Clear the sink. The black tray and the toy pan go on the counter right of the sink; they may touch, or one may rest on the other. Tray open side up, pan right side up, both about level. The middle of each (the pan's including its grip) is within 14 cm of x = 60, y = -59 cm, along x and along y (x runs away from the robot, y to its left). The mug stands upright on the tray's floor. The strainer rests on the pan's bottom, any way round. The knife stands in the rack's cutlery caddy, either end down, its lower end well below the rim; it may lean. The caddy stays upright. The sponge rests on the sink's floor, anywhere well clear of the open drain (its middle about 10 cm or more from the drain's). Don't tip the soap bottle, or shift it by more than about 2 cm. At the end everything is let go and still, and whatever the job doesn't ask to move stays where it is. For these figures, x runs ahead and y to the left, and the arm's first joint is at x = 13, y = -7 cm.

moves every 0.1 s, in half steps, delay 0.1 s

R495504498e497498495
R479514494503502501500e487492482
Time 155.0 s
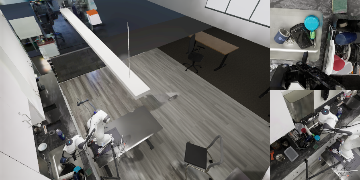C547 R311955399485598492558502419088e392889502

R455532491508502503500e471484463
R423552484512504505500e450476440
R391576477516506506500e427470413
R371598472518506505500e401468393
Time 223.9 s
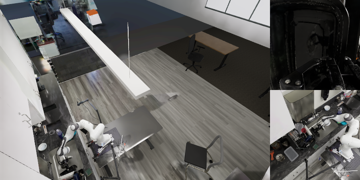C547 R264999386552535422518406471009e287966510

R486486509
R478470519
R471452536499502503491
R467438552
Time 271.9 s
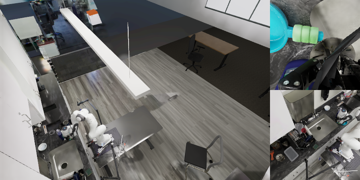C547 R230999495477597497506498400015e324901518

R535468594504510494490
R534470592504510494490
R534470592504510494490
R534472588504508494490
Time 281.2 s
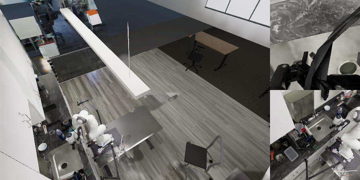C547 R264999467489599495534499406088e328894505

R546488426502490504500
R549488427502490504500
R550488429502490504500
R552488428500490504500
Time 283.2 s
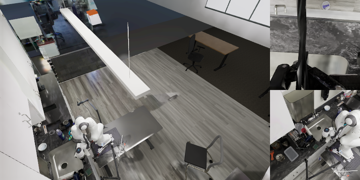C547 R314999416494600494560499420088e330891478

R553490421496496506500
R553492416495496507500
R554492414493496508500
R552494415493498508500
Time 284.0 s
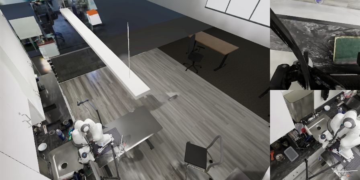C547 R329999398487599491564501423088e333892468

R526498452
R523498455496502502500
R521498461
R518500464496502500500
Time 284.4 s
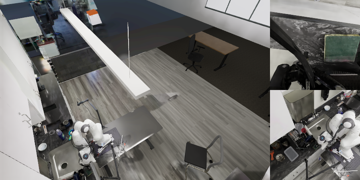C547 R333999393485598489565501424088e332893466

R517500467496500500500
R516500468
R516500470496502502500
R515500471
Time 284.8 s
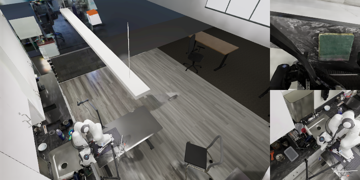C547 R334999390485598488565501424088e332893465

R513500476
R508500480
R506500484
R505500487
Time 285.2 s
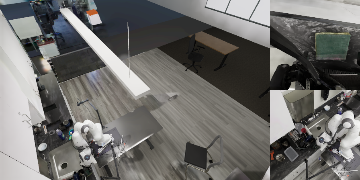C547 R336999389484598488565501424088e332894464

R506500486
R505500488
R503502492
R500502496
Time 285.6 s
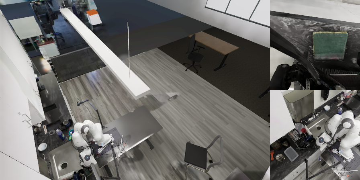C547 R336999387484598487564501423088e332894463

hold
hold
hold
hold
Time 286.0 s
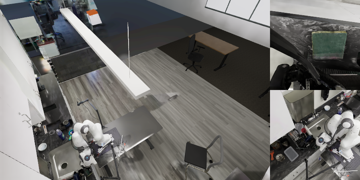C547 R336999387484598487564500423088e331894463

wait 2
R496520497497498504500
R495540494493496508500
R493558490492496506500
R496564487493498504500
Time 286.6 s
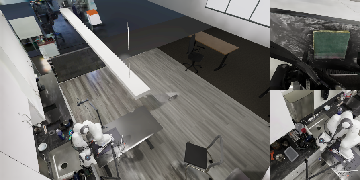C547 R335999387480597485566501425088e330896461

R497556486
R499550485
R500542487
R500534487
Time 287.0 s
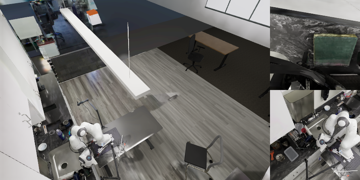C547 R334999386479596482566501425088e322902457

R502524490
R503518492
R501518493
R500518496
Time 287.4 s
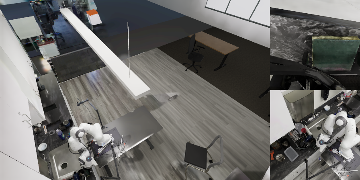C547 R333999384480596482566500425088e318906455

R500520496
R502516495
R503512496
R503506496
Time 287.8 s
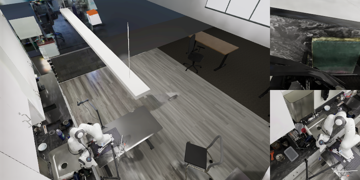C547 R333999384479596482566500425088e316909454

R504502498
hold
hold
hold
hold
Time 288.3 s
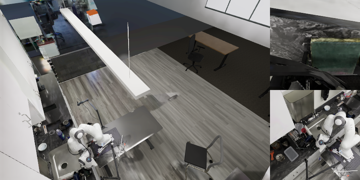C547 R333999384480596482566500425088e315909453

hold
R500498500500500500460
R500498500500500500460
R500498500500500500460
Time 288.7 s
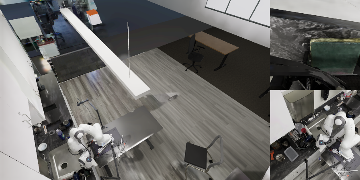C547 R333999384480596482566500425080e315909453

R500498500500500500460
R500498500500500500460
R500498500500500500460
R512486510500500500460
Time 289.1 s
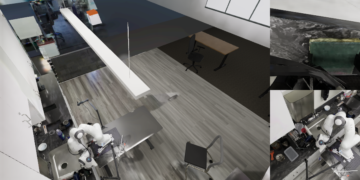C547 R333999384480596482566500425073e315909453

R522474518
R525462541
R520450564
R496450587
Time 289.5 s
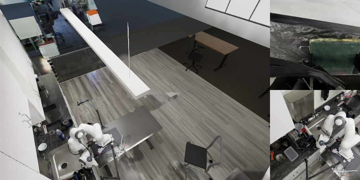C547 R336999385481596482566499425073e317908454

R473452600
R455458604500506504490
R451464604500508504490
R443468592499516503490
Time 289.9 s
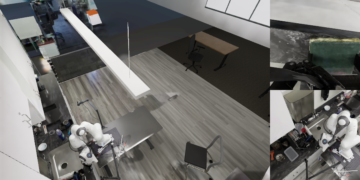C547 R333999396480596482565499424073e321901461

R438472582499524503490
R426476563499522503490
R418482547500518500490
R411486532500510500490
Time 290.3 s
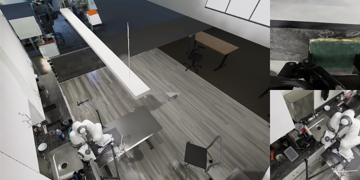C547 R323999406477596485557500418073e324897468

R407490519e498496519
R404490509e488502517
R403492503
R406494499
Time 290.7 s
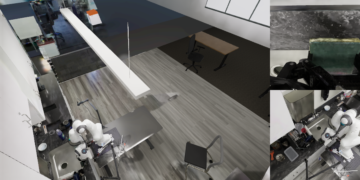C547 R309999410476596486552501415073e323897471

R408496498
R408502498499496494490
R411506499499496494490
R411510499498496492490
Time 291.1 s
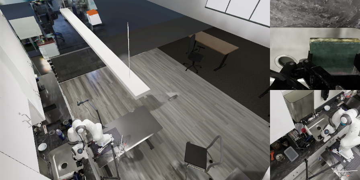C547 R294999410474595486553502415073e321898473

R411512499498496492490
R411516496498496492490
R409518496498496492490
R412528494498496492490
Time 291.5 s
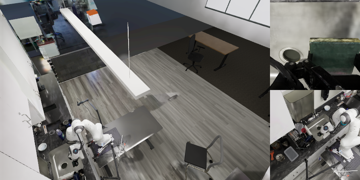C547 R280999410474596487552502415073e316901475

R413538491496496493490
R421554489496496493490
R426568489496496493490
R438584486496496493490
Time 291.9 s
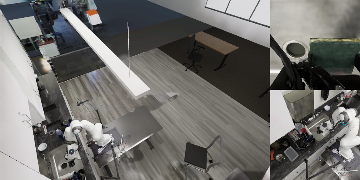C547 R267999410474596487552502415073e309906476

R446594486497496495490
R457604485497494495490
R463610484498494496490
R470612484
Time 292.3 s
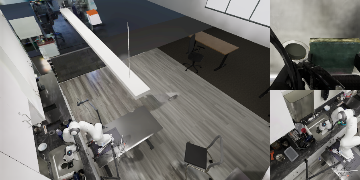C547 R260999409476596485553500415073e300917476

R473612482
R475608481
R476600483
R480582485
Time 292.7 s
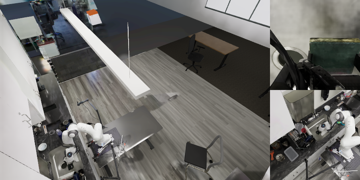C547 R257999407477596485554499416073e293930475

R481570489
R483558493
R487550495
R488542497
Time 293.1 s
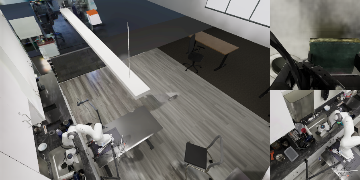C547 R256999406478596484554499416073e289939473

R490536498
R493532499
R494532501
R496530502
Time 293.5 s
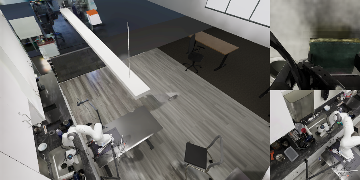C547 R255999405478596484554499416073e288943473

R497530504
R497524504
R495518504
R495514504
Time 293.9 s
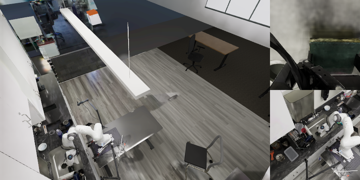C547 R255999405478596484554499416073e287946473

R495510504
R498510505
R498510505
R500508504503500501515
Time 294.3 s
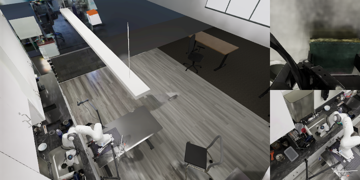C547 R254999405477596484554499416073e287946473

R499506503503500501515
R500502500503500501515
R499500498500500500510
hold
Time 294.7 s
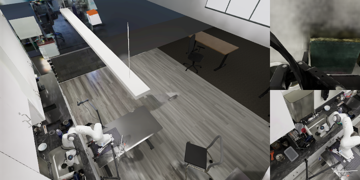C547 R254999405477596485554500416088e287947472

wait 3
R503482501
R503464501
R501430502
R503398501
R505364506
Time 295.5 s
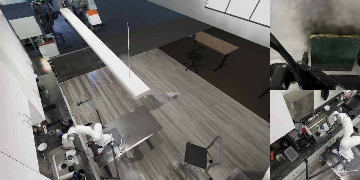C547 R253999404477596485553500415088e288944472

R509344514
R511332522
R514328529504496498500
R518334533504496498500
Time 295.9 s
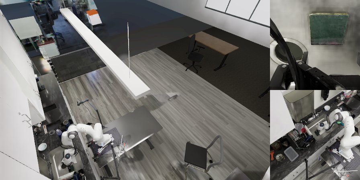C547 R251999402476596484552499415088e293930473

R522344536504494498500
R525372537506494499500
R525396537506494499500
R526434534506494499500
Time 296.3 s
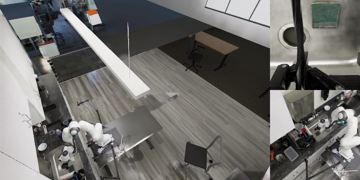C547 R250999403476596483552498415088e301915478

R523462529506494499500
R519482526506494499500
R517490521505496497500
R513490518505496497500
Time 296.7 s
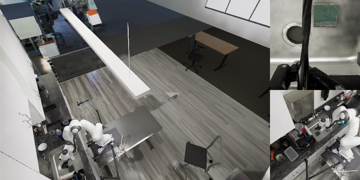C547 R251999405476596483552498415088e305910480

R511488517505496497500
R507488514504496500500
R505490511
R503492505
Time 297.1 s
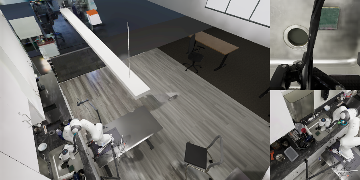C547 R253999407477596485553499415088e306909481

R501496502
hold
hold
hold
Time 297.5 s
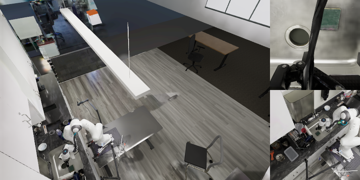C547 R253999407477596485554500416088e307908481

R499502498
R499502498
R499502498
R499502498
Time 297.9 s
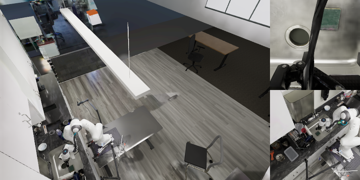C547 R253999407477596485554500416088e307908481

R499502498
R499502498
R499502498
R499502498
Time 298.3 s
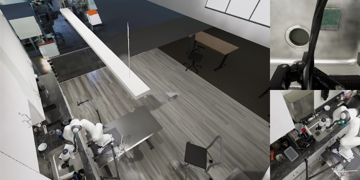C547 R253999407477596485554500416088e307908481

R499502498
R499502498
R498502496
R499502498
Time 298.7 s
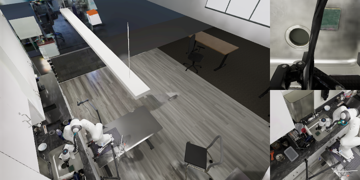C547 R253999407477596485554500416088e307908481

R499502498
R499502498
R498502496
R498502496
done
